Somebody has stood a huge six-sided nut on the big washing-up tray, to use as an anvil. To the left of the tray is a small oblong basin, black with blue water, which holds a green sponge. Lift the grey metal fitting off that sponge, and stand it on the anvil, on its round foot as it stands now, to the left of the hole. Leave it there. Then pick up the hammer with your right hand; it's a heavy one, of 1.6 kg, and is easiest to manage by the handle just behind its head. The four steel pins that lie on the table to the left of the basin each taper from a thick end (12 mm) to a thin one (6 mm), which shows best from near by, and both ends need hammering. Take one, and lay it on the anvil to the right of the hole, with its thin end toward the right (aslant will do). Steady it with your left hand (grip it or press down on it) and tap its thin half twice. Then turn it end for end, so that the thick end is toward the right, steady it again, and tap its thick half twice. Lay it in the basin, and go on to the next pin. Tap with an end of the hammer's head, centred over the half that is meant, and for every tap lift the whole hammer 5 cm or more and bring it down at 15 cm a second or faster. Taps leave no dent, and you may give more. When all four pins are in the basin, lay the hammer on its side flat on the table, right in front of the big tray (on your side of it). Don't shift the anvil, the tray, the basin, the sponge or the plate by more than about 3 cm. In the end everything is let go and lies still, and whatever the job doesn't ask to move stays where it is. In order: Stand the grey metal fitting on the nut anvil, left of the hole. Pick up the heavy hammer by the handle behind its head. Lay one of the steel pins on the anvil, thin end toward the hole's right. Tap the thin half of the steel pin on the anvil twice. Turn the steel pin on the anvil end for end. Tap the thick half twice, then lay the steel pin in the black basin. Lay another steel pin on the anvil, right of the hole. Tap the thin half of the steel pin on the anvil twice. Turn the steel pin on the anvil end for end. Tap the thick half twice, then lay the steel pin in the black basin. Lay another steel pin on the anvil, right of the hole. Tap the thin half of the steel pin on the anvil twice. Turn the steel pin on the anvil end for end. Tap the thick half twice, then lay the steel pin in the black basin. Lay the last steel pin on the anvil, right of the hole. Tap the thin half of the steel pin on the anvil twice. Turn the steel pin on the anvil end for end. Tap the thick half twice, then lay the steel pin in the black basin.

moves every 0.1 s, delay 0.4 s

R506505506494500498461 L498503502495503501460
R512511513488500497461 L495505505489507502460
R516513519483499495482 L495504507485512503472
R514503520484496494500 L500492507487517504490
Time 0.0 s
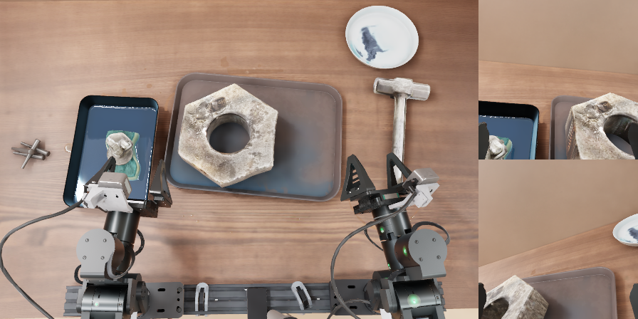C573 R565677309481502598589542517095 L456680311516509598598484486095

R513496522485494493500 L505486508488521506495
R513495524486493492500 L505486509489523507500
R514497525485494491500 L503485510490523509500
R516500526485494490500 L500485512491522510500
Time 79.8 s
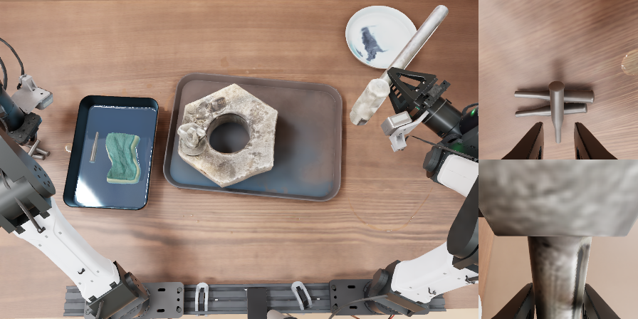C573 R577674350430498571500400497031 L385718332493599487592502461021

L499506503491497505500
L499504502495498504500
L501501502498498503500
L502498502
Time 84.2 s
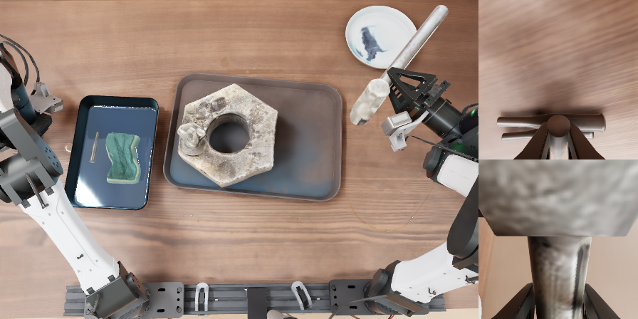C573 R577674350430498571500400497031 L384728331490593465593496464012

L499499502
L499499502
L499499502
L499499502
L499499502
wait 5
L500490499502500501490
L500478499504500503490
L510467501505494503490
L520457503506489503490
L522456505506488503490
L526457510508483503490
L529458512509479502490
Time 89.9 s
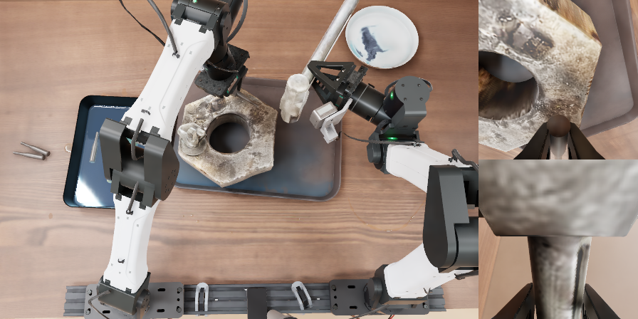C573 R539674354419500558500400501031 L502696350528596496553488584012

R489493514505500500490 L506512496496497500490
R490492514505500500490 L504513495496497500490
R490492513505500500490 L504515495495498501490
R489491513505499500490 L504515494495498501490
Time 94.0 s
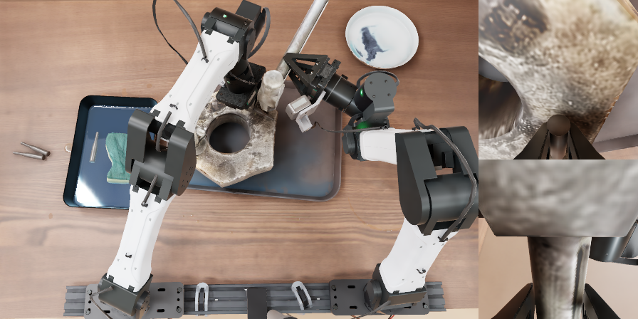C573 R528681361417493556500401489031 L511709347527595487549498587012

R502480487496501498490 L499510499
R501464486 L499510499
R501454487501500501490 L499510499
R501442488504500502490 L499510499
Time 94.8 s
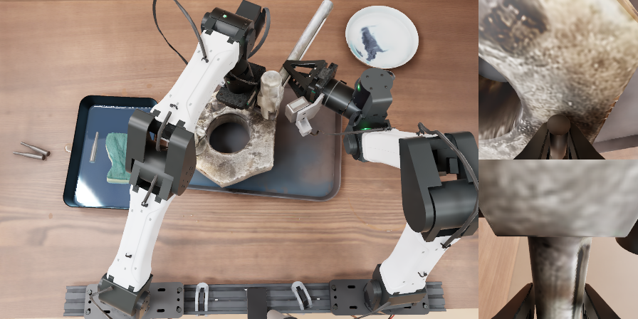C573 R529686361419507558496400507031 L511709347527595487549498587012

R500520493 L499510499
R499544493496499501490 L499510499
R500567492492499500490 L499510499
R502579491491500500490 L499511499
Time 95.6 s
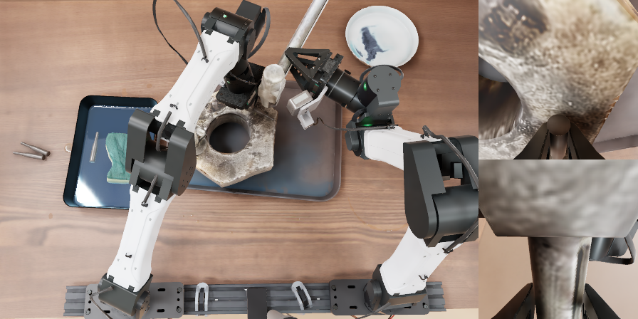C573 R528676361418494556500401488031 L511709347527595487549498587012

R502496488492502496490 L499511499
R502480487496501498490 L499510499
R502464486 L499510499
R501454486502500501490 L499510499
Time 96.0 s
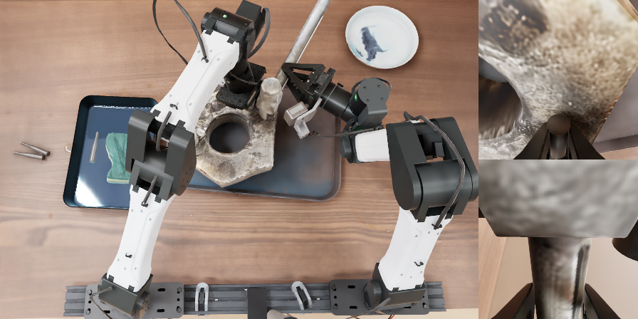C573 R528689362418499557499400496031 L511709347527595487549498587012

R509457486505501502490 L499510499
R518467486505501502490 L499510499
R529482485502502502490 L499508499498500502514
R539491484499503501490 L499506499498500502514
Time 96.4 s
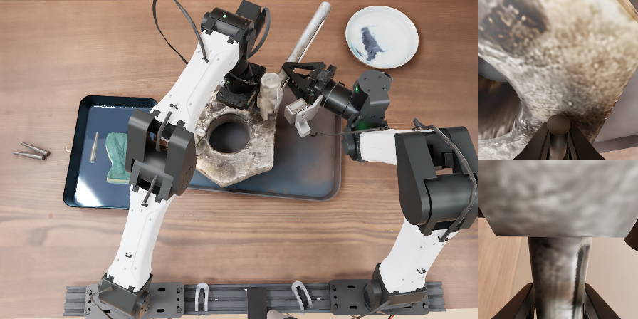C573 R529689362419507558496400506031 L511709347527595487549498587012

R545496482498505501490 L499503500499500502512
R545496479498505502490 L501501504
R539497477498503502490 L501486504504500499500
R533497476497501502490 L502472504507500497500
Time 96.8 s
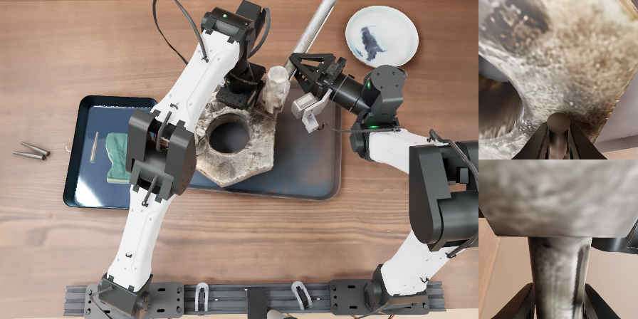C573 R533678361419501559497400499031 L510709346526595485549500587019

R522499477496500502490 L501468504508501497500
R524500476497500502490 L511461499514503499500
R528501476497501502490 L522455494520506501500
R535502476496502502490 L529458485522509505500
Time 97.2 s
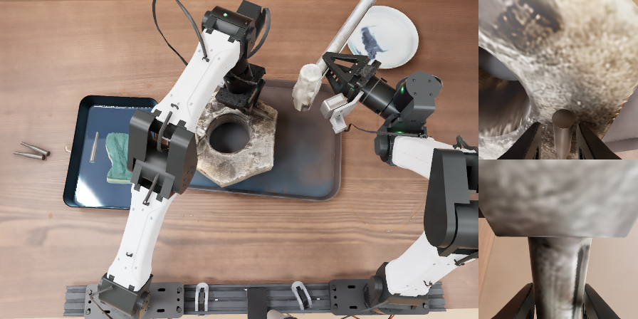C573 R549676360424500565498400497031 L510709346525595484549502587025

R537502477495503502490 L529464479521509508500
R525503480495503503490 L515471485515505506500
R520504480495502503490 L499475493512512506517
R517507481494502503490 L491475500511519504517
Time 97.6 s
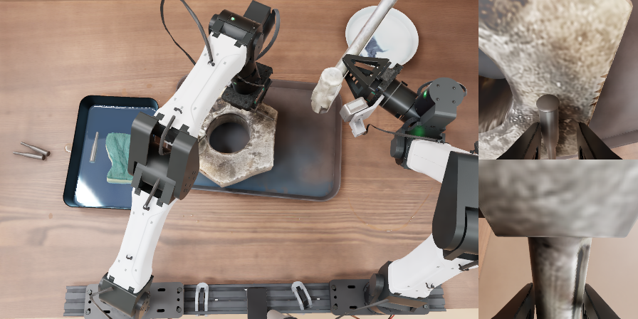C573 R556675358424498565498400494031 L513708347524597491551495586025

R515509480493501504490 L489473503511524503508
R513508482493501504490 L492473501510523502500
R513509484492503504490 L493473500510528502500
R511510486492504504490 L494473500510532503500
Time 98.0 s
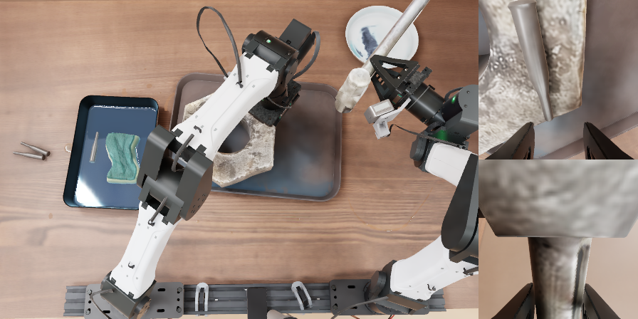C573 R569672356427496569497400492031 L524706341517599502563488576038

R510509487492504504490 L494473499510533503500
R509509488492504504490 L494473500510532503500
R509509488493504504490 L495473500510531503500
R507509489493504504490 L496473499508524502500
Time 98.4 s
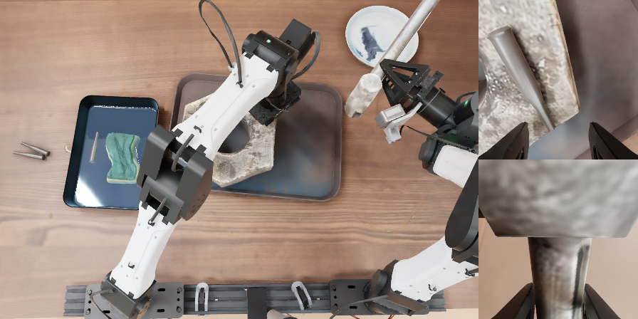C573 R573672354426496567497400491031 L523706342514599504579487559041

R504509490493503505490 L496474498509539505500
R502509491492503505490 L497474498511556507500
R501511491492503505490 L499474500513571510500
R502512492491504505490 L499474500512579512500
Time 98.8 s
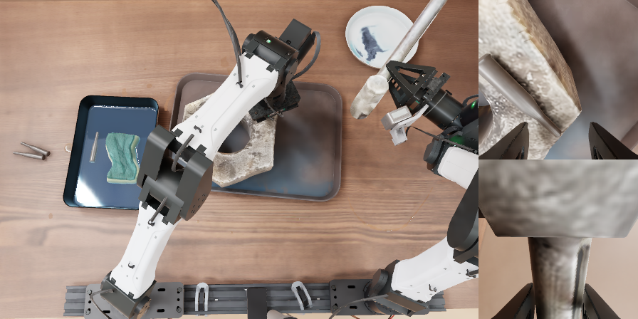C573 R576672353427496568497400491031 L522706343511599505593488534041

R503512493491505505490 L498475501511582514500
R503510493493505504490 L498476503510583514500
R502507496495504503490 L498479503508584516500
R501504498497502502490 L498481502506584517500
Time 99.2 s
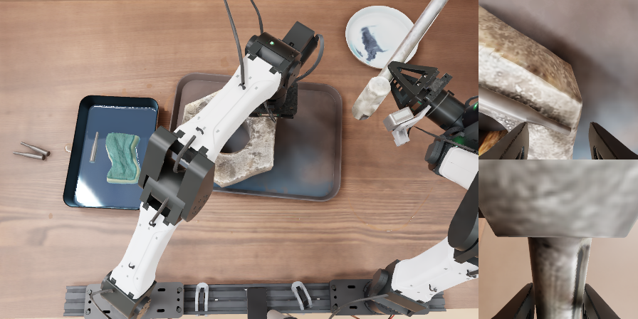C573 R576671352426496567497401490031 L521706343507600505600493494041

L499483502504585516500
L499485502502585515500
L499485502501577513500
L499485501500570511500
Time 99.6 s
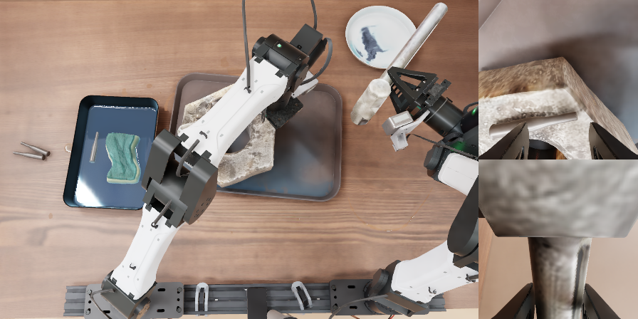C573 R577674350428497570500400496031 L522704343499600509566507425041

L500484500500548507500
L501484500501530503500
L502484500502516500500
L502485499502509499500
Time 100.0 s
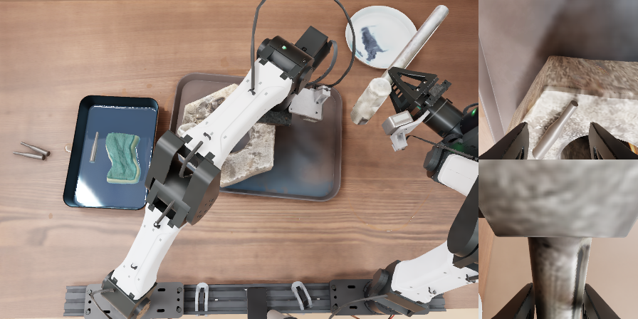C573 R577674351430498571501400498031 L522704343493599512491512401041

L501485499502506499500
L501485499502504499500
L501485499502503499500
L502485500502501498500
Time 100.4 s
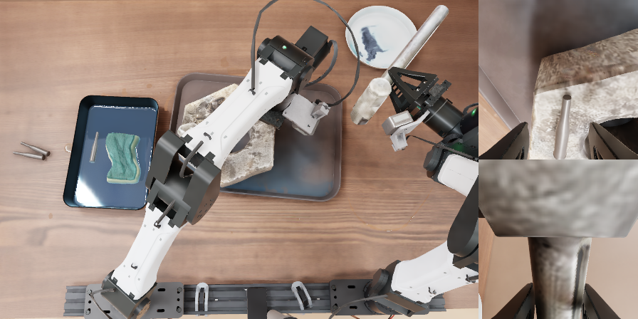C573 R577674351430498571501400498031 L521704343491599513455508411041

L502486501502500498500
L501488501502500498500
L500491500
L500492500
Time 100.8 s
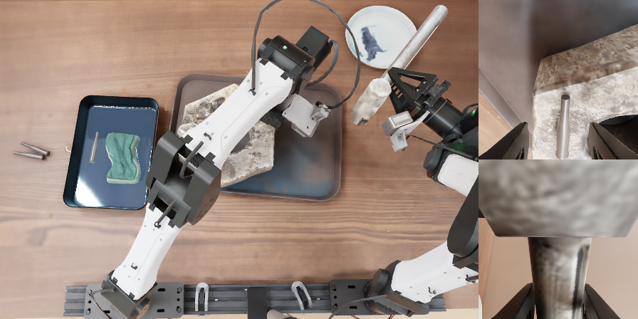C573 R577674350429498570501400498031 L522704343491599513451507413041

L499494499
L499497499
hold
hold
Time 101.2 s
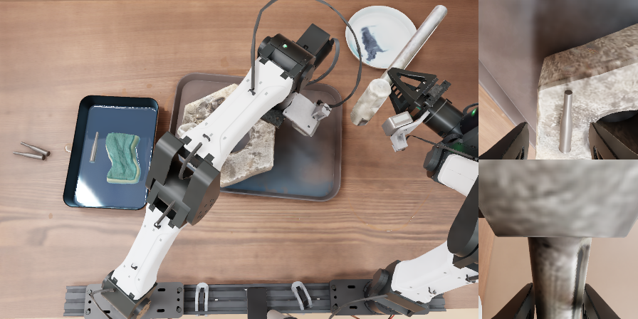C573 R577674350429498570501400498031 L522702343492599514450509414041

L499502499
L499502499
L499502499
L499502500
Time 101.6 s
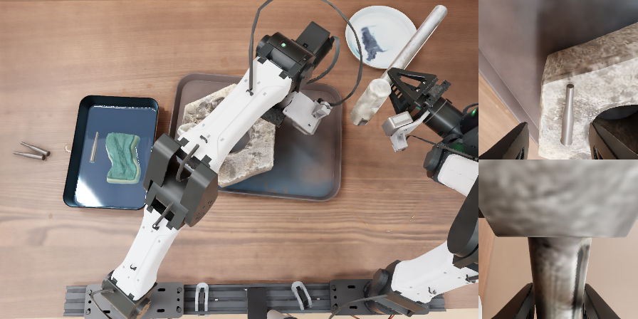C573 R577674350429498570501400498031 L522700343493599516450510414041

L499502499
L499502499
L499502499
L498509498498501501484
L497516498497502502484
L497522498496502503492
L499524500496501503500
L499527501496501503500
L499532501495500504500
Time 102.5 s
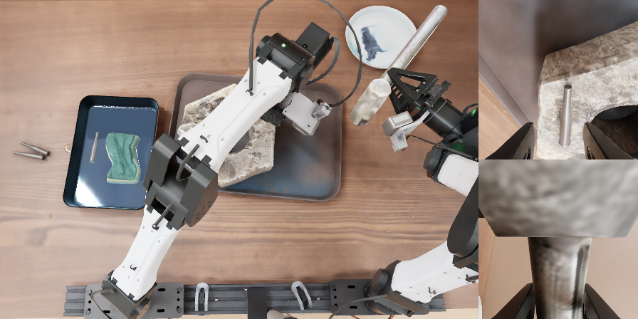C573 R577674350429498570501400498031 L522700343493599515450510414034

L499534500494500505500
L499535500494500505500
L499530501495500504500
L499524501496500503500
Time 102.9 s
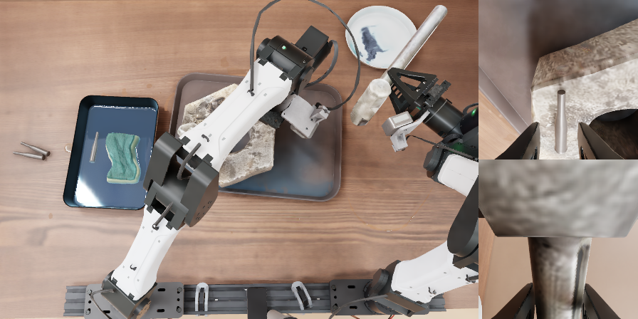C573 R577674350429498570501400498031 L521703342492599514449507414026

L500520501497500502500
L500521501497500502500
L499521501497500502500
L499521501497500502500
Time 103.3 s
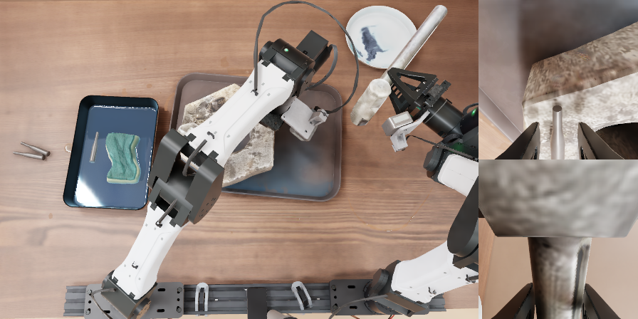C573 R577674350429498570501400498031 L521707342489599511449504414026

L498520500497500503500
L499515499497500502500
L499513499497500502474
L499514499498500502474
L498514498497500502492
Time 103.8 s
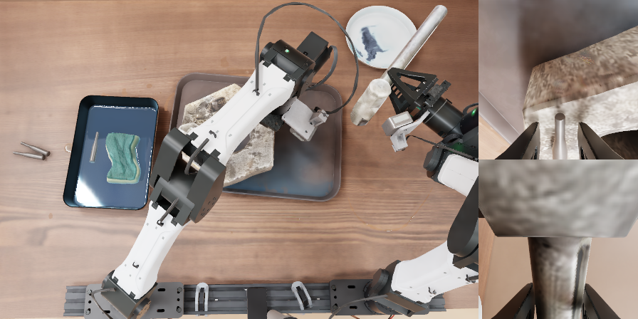C573 R577674350429498570501400498031 L521709342489599511449504414026

L498514497497500502492
L498514497497500502492
L498514497497500502492
L498501497499500500492
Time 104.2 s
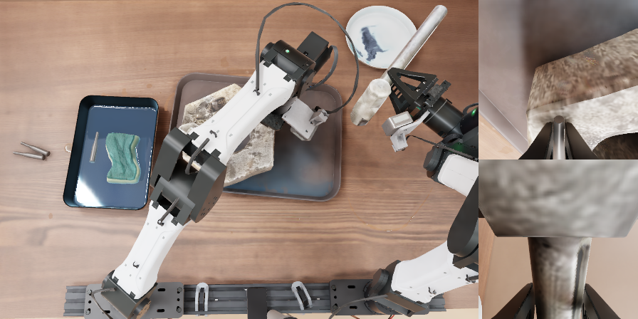C573 R577674350429498570501400498031 L522709343489599512449505414008

L498488497501500499492
L496474499503499497492
L493460501506499495492
L494458502507499494492
L485459508505496493492
L477462515503492493492
L472468518501490493492
L475469522502490493492
L489472517503478490492
L500478511503465487492
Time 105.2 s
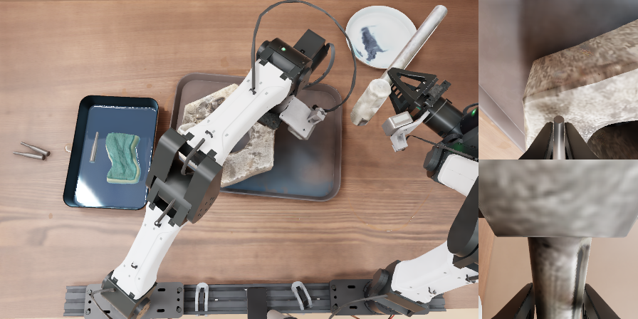C573 R577674350429498570501400498031 L519707343489599510450503413008

R493499502 L506486505501446485492
R486499503500498500490 L507487503499433484492
R475498505501497500490 L505487503497423484492
R463496506500496499490 L504487504495418484492
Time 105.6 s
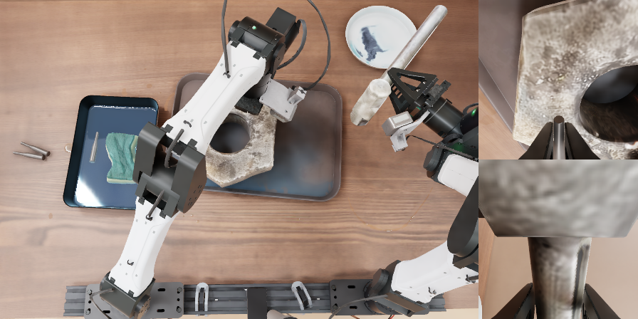C573 R577674350429498570501400498031 L509703347491599506464503407008

R455496506500494499490 L504487504493416486492
R454493506502494499490 L505487502491416487492
R456491506504495499490 L506487503490416488492
R458489508503496499490 L506485504489415489492
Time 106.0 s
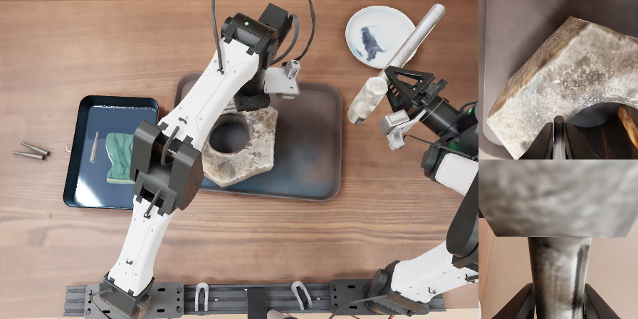C573 R574674351429498570501400498031 L510703348500600501525501403008

R458488509503496499490 L505484504487415490492
R458486510504495499490 L504485504485415492492
R458481512507495498490 L504486504486416494492
R461479514508495498490 L504485504487421497492
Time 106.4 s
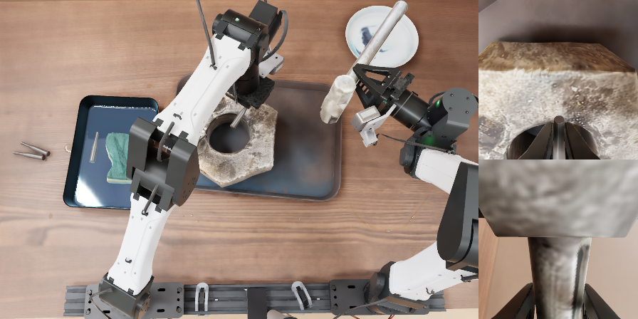C573 R561675353424499565502400501031 L510704348509600495581490442008

R471478514509496499490 L504485503491439498492
R475479514509497499490 L503485504494450499492
R477483514508498499490 L502485504495459499492
R477486514507498499490 L501486504497465499492
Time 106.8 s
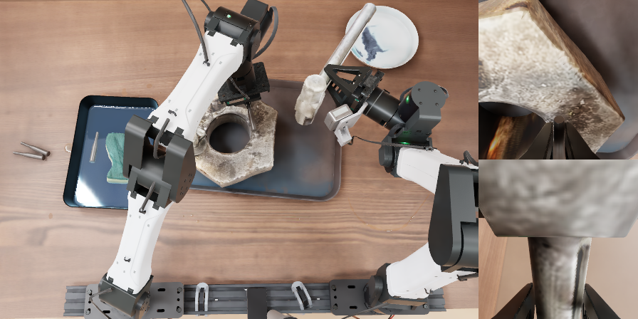C573 R547677353422502562502400506031 L509704347518598492596484521008

R478487513506497500490 L502486504498471499492
R482488512506497500490 L501486504499477499492
R484490512506497500490 L501486504501485498492
R484490512506498500490 L502486504502490498492
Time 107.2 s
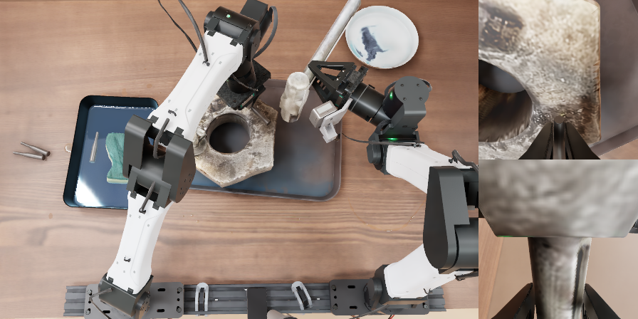C573 R539675354420502560500400503031 L510704347520598493569491572008

R484490513506498500490 L501486504502494498492
R483488512506497500490 L501486504503496498492
R483487512507497500490 L502486505503497497492
R486486511507497500490 L502486504503497497492
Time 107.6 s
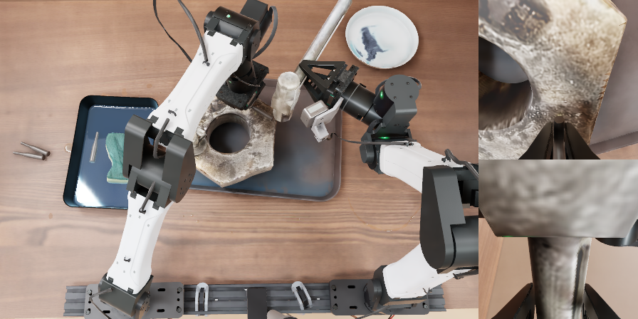C573 R535675355420502559500400504031 L510704347520598493554495584008

R488486511507497500490 L501486504503498498492
R490486510507497500490 L501486504503498498492
R491486510507497500490 L501487504504499498492
R490486510507497500490 L500490503503500498492
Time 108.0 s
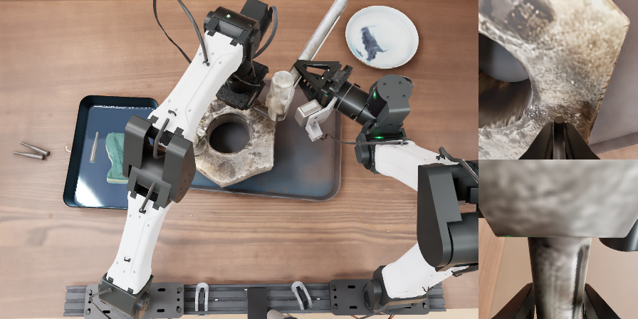C573 R533676355420503560500400504031 L510704346520598493552495585008

R490486510507496500490 L500491501
R491487508506497500490 L500491501
R494488504505497500490 L500491500
R497491501504498500490 L500493500
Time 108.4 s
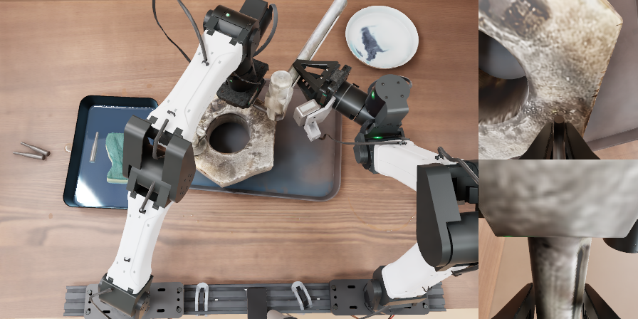C573 R532676356421503561500400504031 L510703347521598494550494586008

R498495500 L500496500
hold
L500504499
L500504499
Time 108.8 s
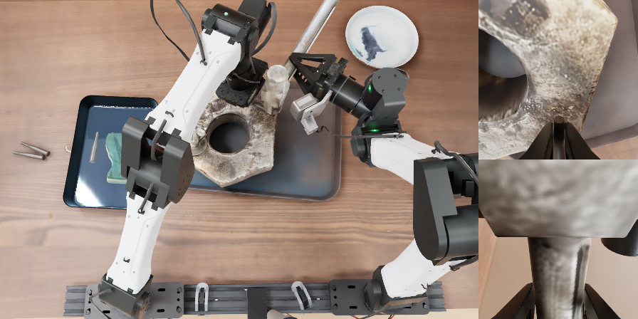C573 R530673358419500559499400500031 L510702348522597496550493586008

L500504499
L500504499
L500504499
L500504499
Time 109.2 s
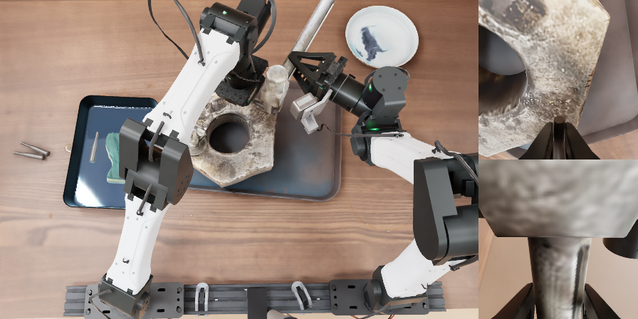C573 R530672358418499558499400498031 L510700348523597497550491586008

L500504499
L500504499
L500511499498500502492
L499518499497500502492
L499525499495500503492
L499531497493500504492
L499534497492500505492
L499535497492500505492
R499495500497500500490 L499528499494500504492
R499489501495500499490 L500521500496500503492
R499480500497500499490 L500515501498500502492
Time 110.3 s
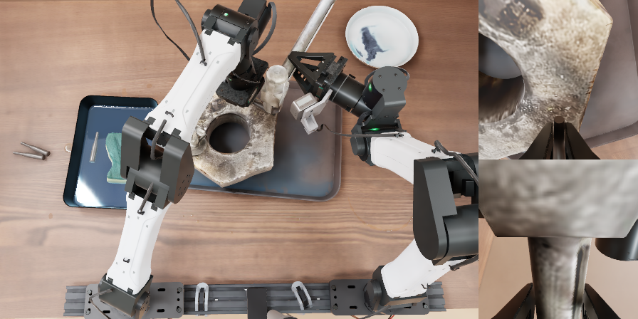C573 R530673358418499558499400498031 L510702348522597496550492586008

R500467497502500500490 L500514501498500502492
R500475495508499501490 L499515500497500503492
R499487493510498502490 L500515500497500503492
R499505491509497502490 L500515500498500503492
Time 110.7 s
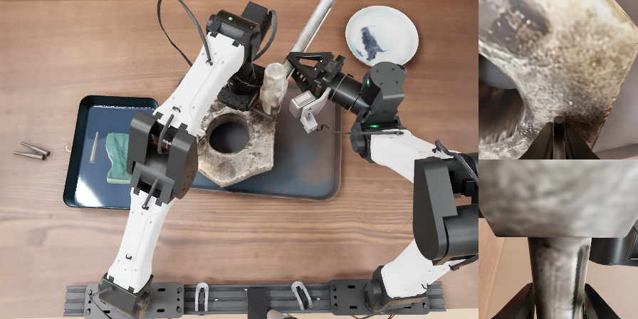C573 R529675359418504558499400505031 L510709347520598491550498586008

R499531490502497501490 L500515501498499502492
R499558489497497500490 L499515500497499503492
R501574488494499500490 L499515499497500502492
R501576487492500496490 L499514500498500502492
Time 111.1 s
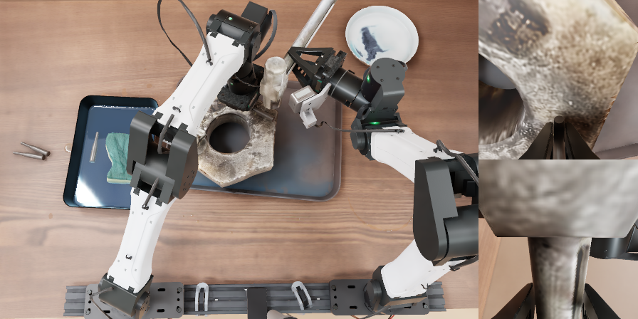C573 R530672361420502560499400501031 L510709347520598491550498586008

R501571488490500492490 L498513500498500502492
R502532488492500494490 L498512500498500503492
R502501487495500495490 L499512500498500502492
R501491487495500496490 L499512500
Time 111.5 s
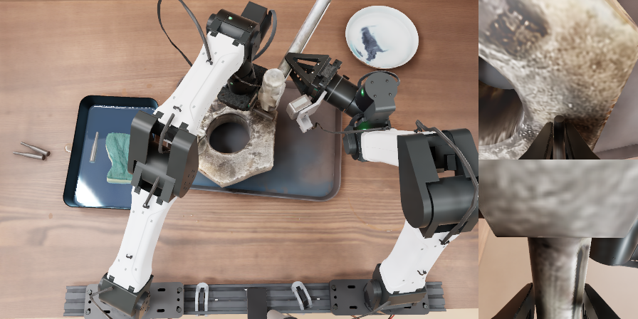C573 R529681361418495557500400491031 L510710347520597490550498586008

R501475485 L498512500
R500458484503497500490 L498512500
R500448484505497502490 L498511500
R500436486507497503490 L499511499
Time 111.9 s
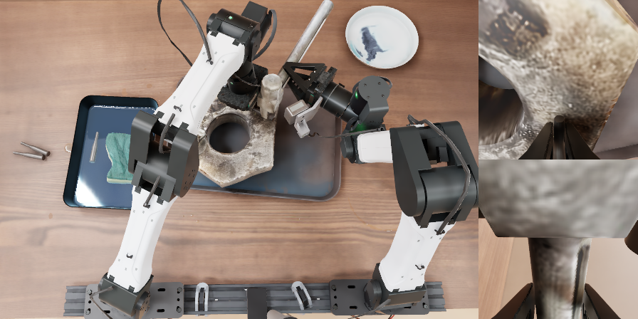C573 R529689362420503560498400502031 L510710347520597490550499586008

R499430487506497503490 L499511499
R499432490505497504490 L498511499
R499459491507497504490 L498511500
R499487491507497503490 L498511499
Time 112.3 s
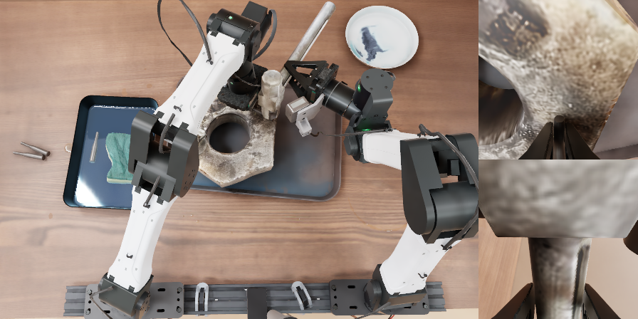C573 R530685361420508560496400508031 L510710347520597490550499586008

R499514490504497502490 L499512499
R499537489499497501490 L499512499
R500559488495498501490 L498512499
R502573487494499501490 L498512500
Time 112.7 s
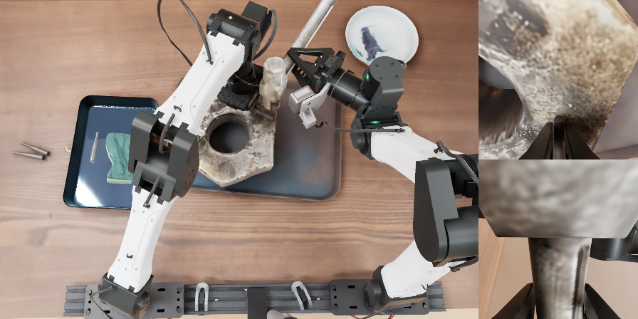C573 R530673361420505560498400504031 L510710347520597490550499586008

R502576487491499497490 L498513499
R501572488490500493490 L499513499
R502533488491501494490 L499513499
R502502487494500495490 L498513499
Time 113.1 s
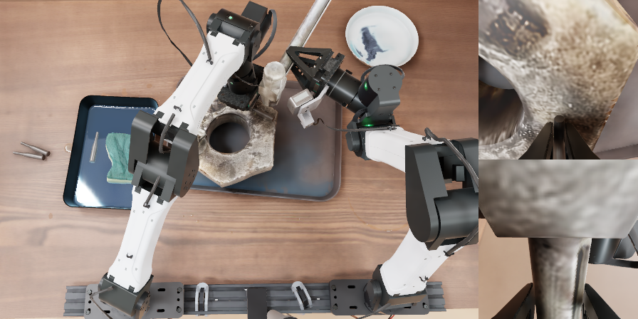C573 R529676362419494558500401490031 L510710347520597490550499586008

R502491486495500496490 L498512500
R501475485499498498490 L498512499
R500458484502497500490 L499512499
R500448484504497502490 L498512499
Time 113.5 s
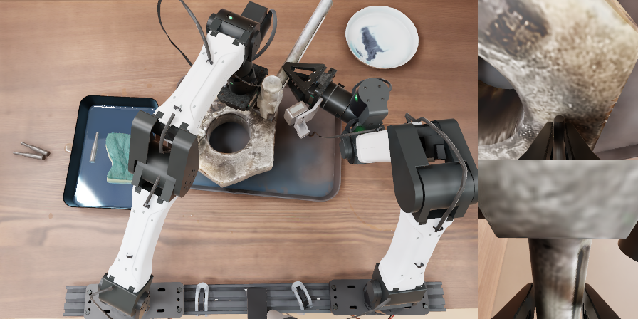C573 R529689362419500559499400498031 L510710347520597490550499586008

R509450485508498502490 L498500500501500501492
R517458485509499502490 L499488500503500500492
R527471484506500502490 L490477501505500499492
R537482483504501502490 L481465503506499499492
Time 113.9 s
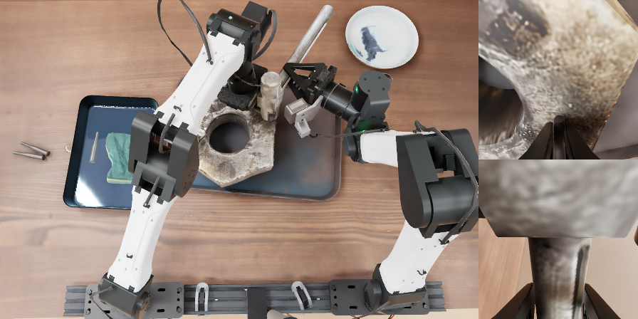C573 R529688361420509560496401509031 L510710347520597490550499586008

R532488483 L482464501506500499492
R533491480500502501490 L472460504506500499492
R533493476499501501490 L466456504505500500492
R535493472500500502490 L461454504505500500492
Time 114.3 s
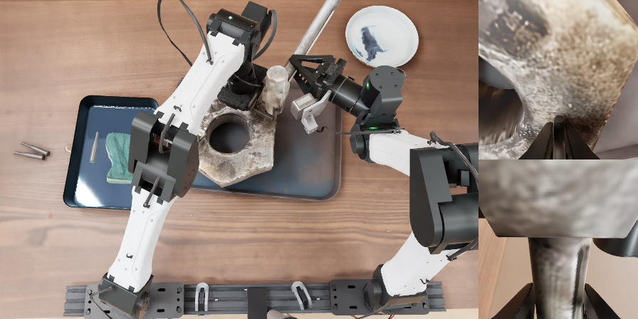C573 R533679361420504560497400502031 L510710347520597490550499586008

R538493472 L460452509507500500492
R540495474500501502490 L460453509510499499492
R539496475499501502490 L461454508511498499492
R537497474498501502490 L459458504510495500492
